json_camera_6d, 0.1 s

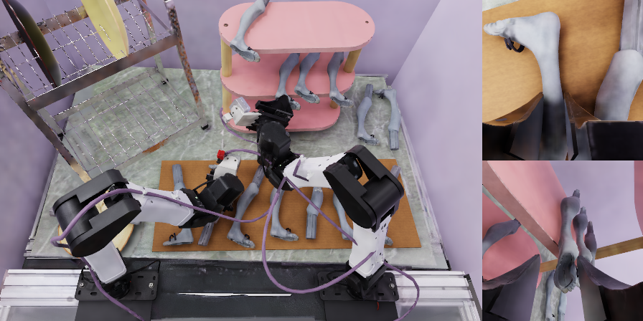R 103 -160 969, 2 -87 49, 43 -43 -79, 43. L -48 94 1016, 19 -31 93, 96 24 -12, 24. Camera 944, 3 -52 -86
{"right": {"position": [0.103, -0.160, 0.969], "rotation": [-0.903, -0.225, -0.366, 0.429, -0.434, -0.792], "gripper": 0.043}, "left": {"position": [-0.048, 0.094, 1.016], "rotation": [0.187, -0.920, -0.345, 0.963, 0.240, -0.118], "gripper": 0.024}}

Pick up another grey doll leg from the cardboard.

{"right": {"position": [0.109, -0.145, 0.936], "rotation": [-0.877, -0.136, -0.461, 0.467, -0.467, -0.751], "gripper": 0.044}, "left": {"position": [-0.049, 0.090, 1.007], "rotation": [0.189, -0.921, -0.340, 0.963, 0.241, -0.117], "gripper": 0.000}}
